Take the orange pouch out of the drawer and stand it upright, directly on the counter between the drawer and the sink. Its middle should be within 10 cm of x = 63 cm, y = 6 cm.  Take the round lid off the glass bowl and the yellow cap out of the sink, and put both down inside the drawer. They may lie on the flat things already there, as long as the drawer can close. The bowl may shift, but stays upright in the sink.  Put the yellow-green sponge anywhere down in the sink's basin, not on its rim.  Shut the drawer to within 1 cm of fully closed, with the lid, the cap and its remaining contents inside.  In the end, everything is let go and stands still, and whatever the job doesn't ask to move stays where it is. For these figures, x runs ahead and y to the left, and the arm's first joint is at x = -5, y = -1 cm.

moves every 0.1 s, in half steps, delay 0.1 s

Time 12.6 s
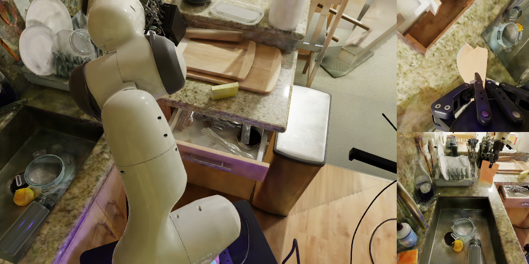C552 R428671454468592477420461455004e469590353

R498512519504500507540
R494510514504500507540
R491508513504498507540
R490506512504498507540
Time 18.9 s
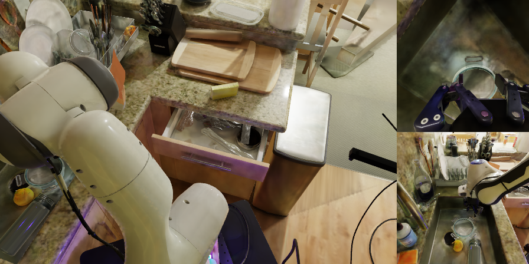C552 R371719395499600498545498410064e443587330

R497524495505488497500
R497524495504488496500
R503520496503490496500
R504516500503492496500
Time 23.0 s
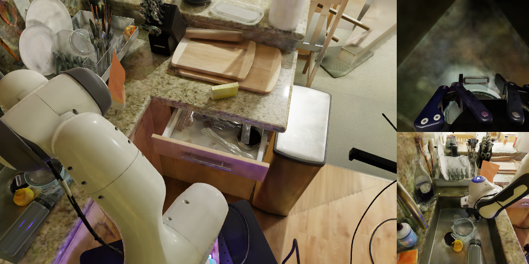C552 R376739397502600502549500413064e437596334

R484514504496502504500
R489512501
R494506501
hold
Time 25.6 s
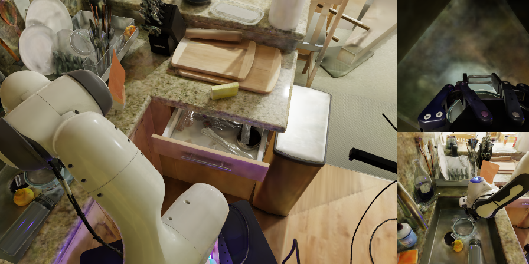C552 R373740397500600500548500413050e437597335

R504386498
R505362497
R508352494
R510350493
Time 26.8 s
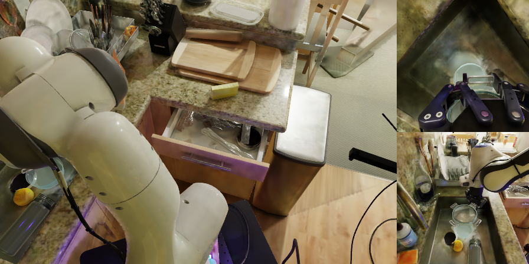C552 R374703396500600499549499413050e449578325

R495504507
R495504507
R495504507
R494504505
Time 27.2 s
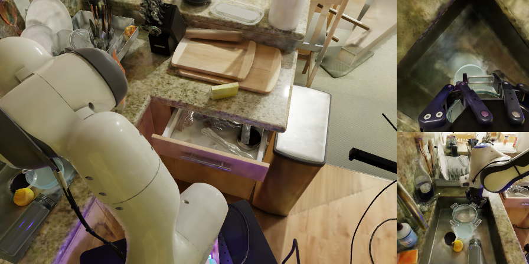C552 R374703396501600500548499412050e449579325

R494504505
R494502505
R494500505
R496500504
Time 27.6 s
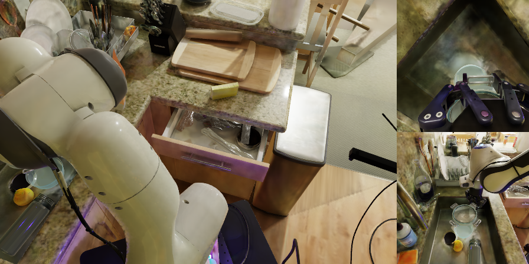C552 R374703397501600500548499412050e449579325

hold
hold
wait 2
R522498491500516500490
R546496484499532498490
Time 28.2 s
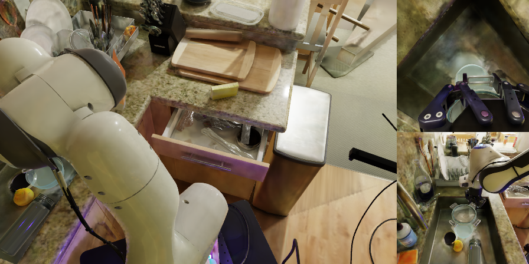C552 R373703397501600500547500412050e449579325

R567496473499544498490
R582492463497548499490
R587484454497550499490
R588480449497552499490
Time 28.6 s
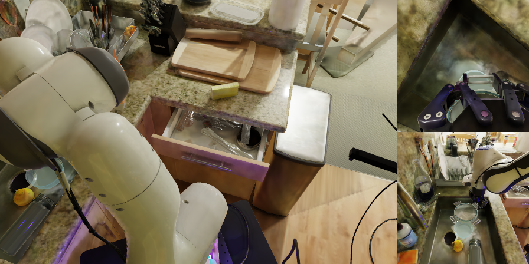C552 R381705397503600500529499404050e450577324

R589478446498554501490
R588480444498554501490
R587482442496554502490
R587482442496552502490
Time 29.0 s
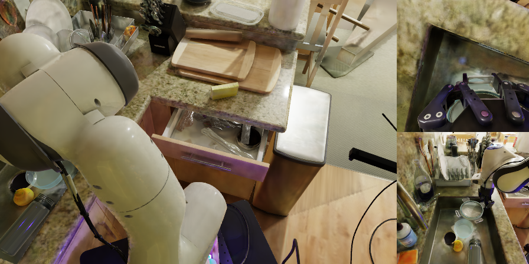C552 R392704393504600499502499400050e455572320

R587482442496552502490
R587482445498554501490
R586482443498554501490
R587484445498554501490
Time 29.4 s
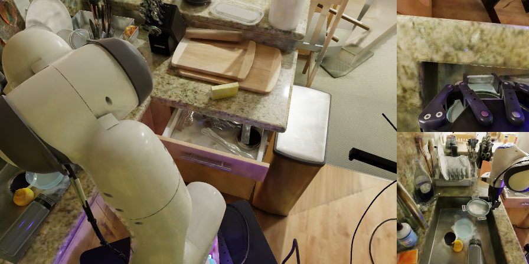C552 R403703389505600497475499403050e462568317

R587484445498552501490
R587484447498552501490
R587484450498552501490
R585484451500552500490
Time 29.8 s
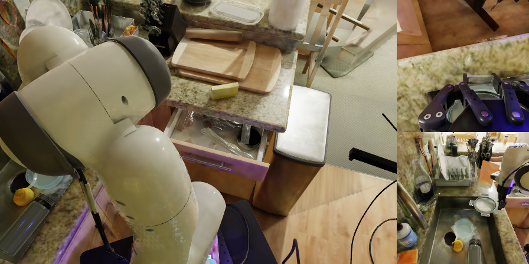C552 R414702385505600495450499413050e468564314

R585486455500552500490
R584488458498552501490
R586488461498552501490
R586490466498552501490
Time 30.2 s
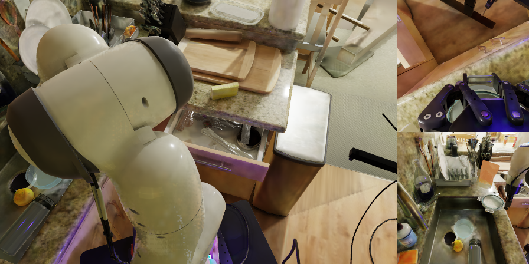C552 R425702381506600494429500430050e475562311

R583490469500552500490
R582492472500552500490
R588494476496550500490
R597494478492548502490
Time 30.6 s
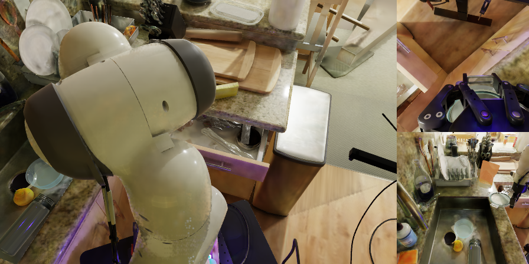C552 R436702380506600492413501451050e481560309

R580494480490534503490
R581496484487532502490
R583496483483532502490
R577498484483530502490
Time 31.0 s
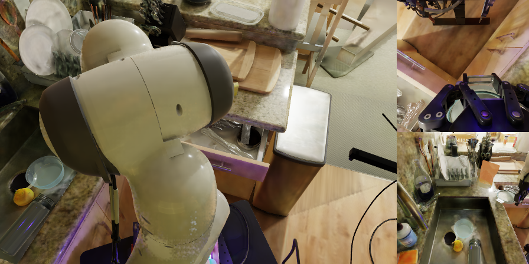C552 R449702382504599489405501469050e486560308

R580500489482534505490
R579500496480534505490
R572502500480532505490
R574504510479532504490
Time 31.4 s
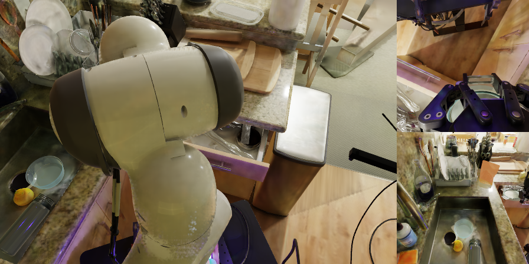C552 R461703383502598483401500486050e488560309

R574508519478530505490
R571512520478528505490
R573514526478528505490
R574516528478530505490
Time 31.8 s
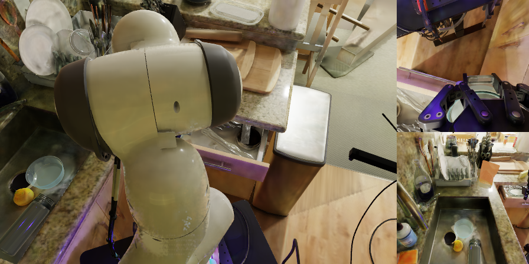C552 R473703387498597476400499503050e487561314

R569514526479528504490
R570518528479528504490
R571520529479528506490
R563520527479526506490
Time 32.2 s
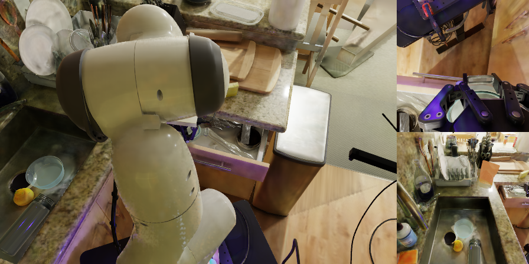C552 R485705392494595469402501520050e484564322

R564528530487518506490
R565536532494510505490
R563544531500504504490
R561550532503500505490
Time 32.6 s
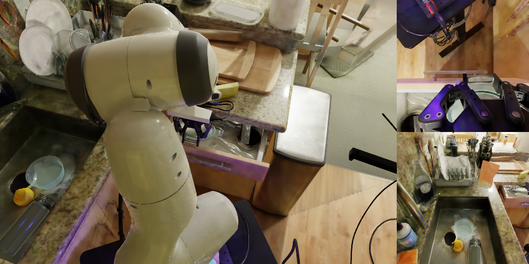C552 R497709397492594466405502530050e481569331

R560556539506498504490
R556560544509498504490
R548562554514498502490
R536564563519498502490
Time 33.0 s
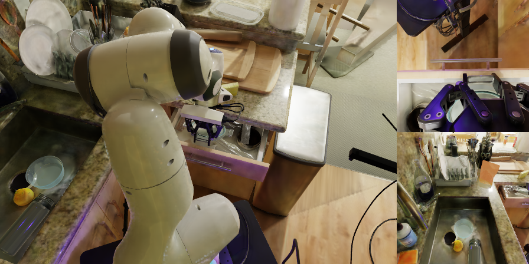C552 R507716403493595470405503531050e480574339

R524566566524498499490
R515566566527498500490
R506550546519498502490
R501552533521498501490
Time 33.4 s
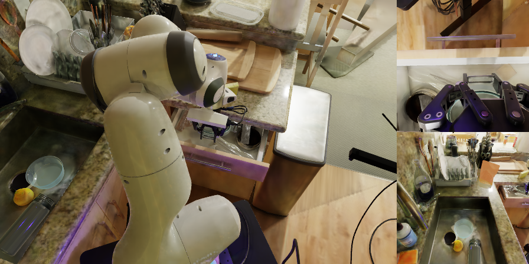C552 R513725413497598482405503531050e478580346

R499552525522498500490
R498550519522498500490
R497548504521498501490
R497542495516498501490
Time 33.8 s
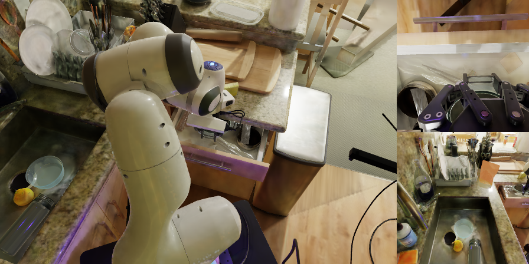C552 R513732419500600492405503531050e477583349

R498536492514498502490
R497528490513498503490
R497524490511498504490
R498520487511498504490
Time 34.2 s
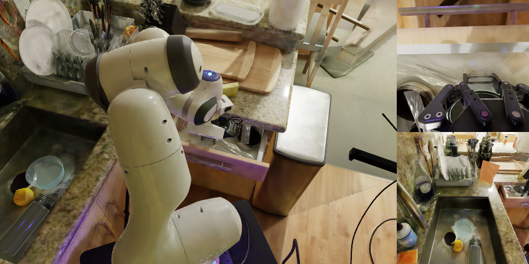C552 R514737420502600499405502531050e477586352

R498520487510498502490
R497520486510498502490
R497514486506498504514
R496510484504498503514
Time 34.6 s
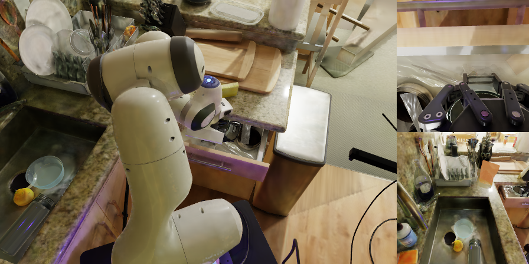C552 R514740420503600504405502531050e478587353

R499504485502498504514
R497502486502498504507
R496502484
R496502484
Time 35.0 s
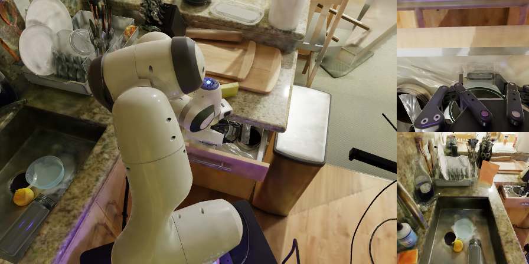C552 R514740420504600505405502531064e478587353

R497500486
R499498489
R497494495
R496492497
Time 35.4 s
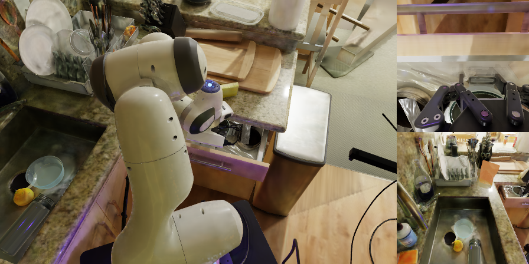C552 R514742418503600505405501530063e479587353

R496492500
R496494500
R497496499
hold
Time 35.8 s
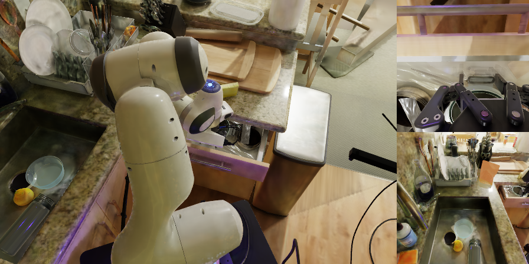C552 R513741418502600506405500530063e479587353

hold
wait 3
R500456500
R500412500
R499370498498504501500
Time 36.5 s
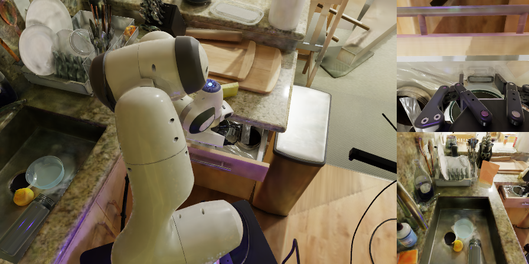C552 R514739419502600506404500529063e479585351

R494344492496512502500
R488336486494526505500
R487338479490538507500
R492350488487546506500
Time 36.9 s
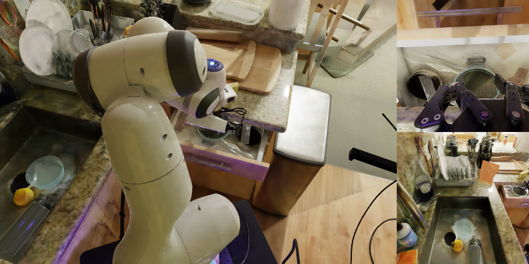C552 R514718421502600506406500535063e478575340

R499360498487550506500
R510388520490552503500
R520410539491554500500
R529438557492554497500
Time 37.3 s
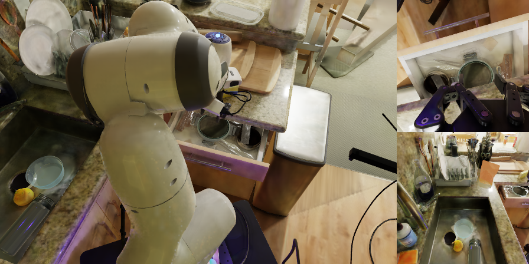C552 R514699422497600503417496555063e482567328

R535456570492554493500
R541474585491554491500
R544486596491554491500
R540498579491540491500
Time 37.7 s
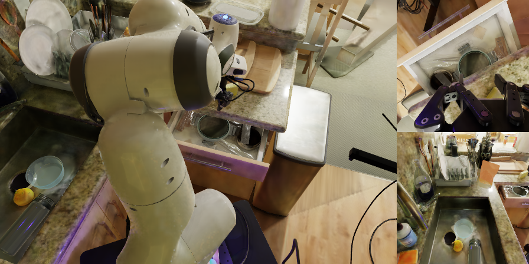C552 R517691430496600503433495574063e482568330

R540502583491540491494
R536504589492544493494
R527502576492536493500
R528502578492536493500
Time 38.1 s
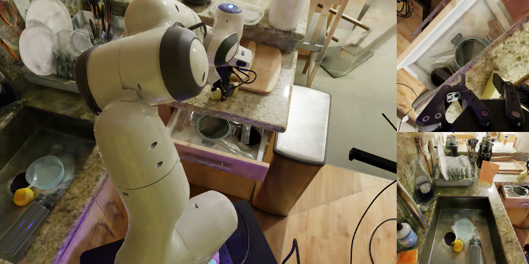C552 R522689440497600503449496586057e479574339

R524502575493534495500
R523502573493534495500
R518502558493526495500
R514504551493524495500
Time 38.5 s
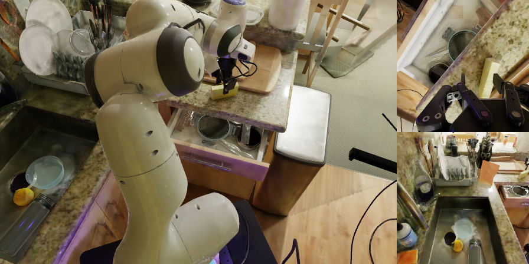C552 R526688449498600503462496592057e478580346

R510504546493522495500
R507504546494520496500
R507504541494518496500
R505504538494516496500
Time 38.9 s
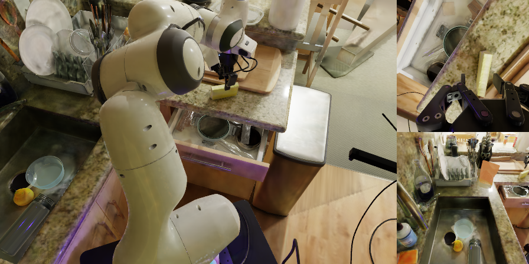C552 R528688454498600502470497595057e478584350

R505504533494516496500
R504504534494516496500
R503504532494516496500
R501506529494512496500
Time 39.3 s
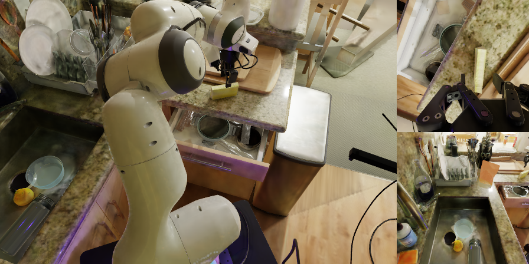C552 R529688457498600502475497597057e479587353

R498506523494510496500
R496508518494508496500
R496508513494506496500
R495506512495506498500
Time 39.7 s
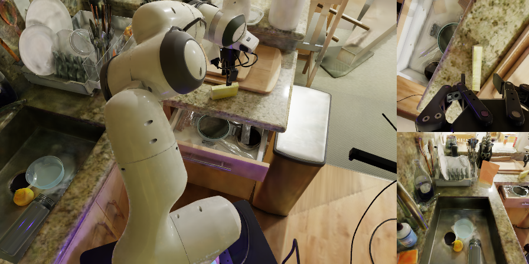C552 R530688459499600502478498597057e479588354

R494506510495504498500
R495504512496504497500
R497504508
R500502504
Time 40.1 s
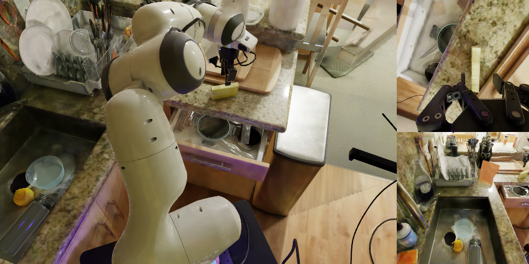C552 R529688460499600500479499598057e479590356

hold
hold
R503496496
R501496497
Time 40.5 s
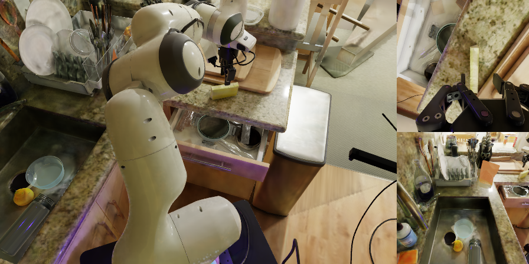C552 R529689461500600500480500598057e479591356

R500496496
R498496496
R498496496
R498496496
R498496496
R502526495
R504550494
R504560496500498500500
R504570500
